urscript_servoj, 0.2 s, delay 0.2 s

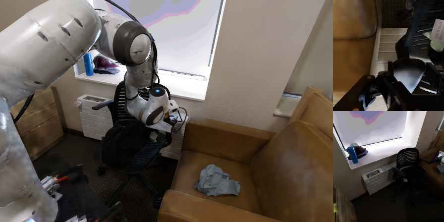R joints -7 54 12 -108 -3 190 -20, 702 78 -58, 46 15 -87, -33 94 -1, 51. Camera 20 -416 523, 71 52 -48, 62 -78 8
servoj([-0.1188, 0.9442, 0.2094, -1.8921, -0.0475, 3.3164, -0.3562])
rq_move(108)

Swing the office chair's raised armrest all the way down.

servoj([-0.1329, 1.0358, 0.2207, -1.8686, -0.0476, 3.4041, -0.3583])
rq_move(224)
